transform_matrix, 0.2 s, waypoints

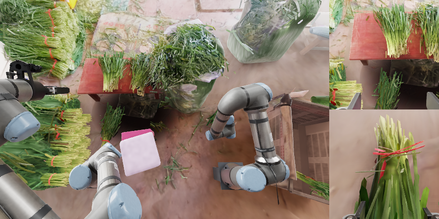R 538 -546 33, 55 -31 -78, -49 -87 1, 72. L 378 493 671, 50 1 -87, 0 -100 0, 88. Camera 71 9 1229, 36 0 -93, 1 -100 0
right matrix: 0.683 -0.486 0.545 0.538 -0.376 -0.874 -0.308 -0.546 0.626 0.005 -0.780 0.033; gripper: 0.072
left matrix: 0.867 0.003 0.499 0.378 0.000 -1.000 0.005 0.493 0.499 -0.004 -0.867 0.671; gripper: 0.088

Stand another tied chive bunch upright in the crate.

right matrix: 0.680 -0.486 0.549 0.539 -0.377 -0.874 -0.306 -0.546 0.629 0.001 -0.777 0.056; gripper: 0.033
